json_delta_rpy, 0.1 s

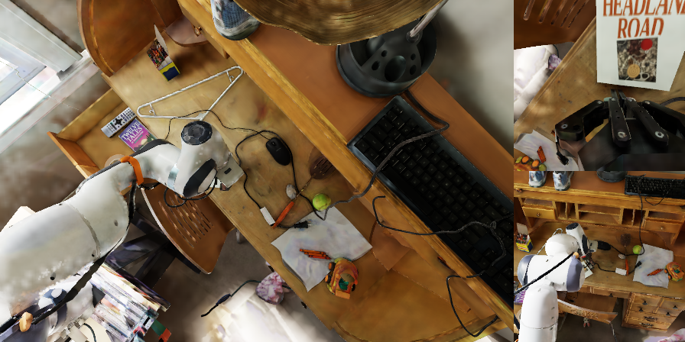R 615 -189 202, -13 -26 -96, 83 50 -25, 2. Camera 627 -287 1091, 7 5 -100, 58 -81 0

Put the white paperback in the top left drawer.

{"arm": {"position": {"x": -3.6, "y": 7.4, "z": 5.2}, "rotation": {"roll": -1.2, "pitch": 1.0, "yaw": 4.4}, "grip": 0.18}}
